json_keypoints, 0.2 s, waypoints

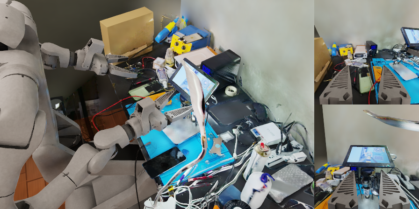R 482 -21 191, 94 33 0, 33 -94 -1, 93. L 354 266 171, 92 2 -40, 3 -100 1, 119. Camera 142 -705 920, 23 67 -70, 95 -33 0
{"right": {"points": [369.0, -60.5, 191.8, 463.4, 32.7, 191.7, 501.0, -74.0, 190.8]}, "left": {"points": [244.1, 263.2, 218.8, 355.9, 196.4, 171.4, 351.9, 335.1, 169.7]}}

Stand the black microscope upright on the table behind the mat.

{"right": {"points": [375.1, -58.4, 190.1, 469.4, 35.1, 189.5, 507.2, -72.1, 188.9]}}
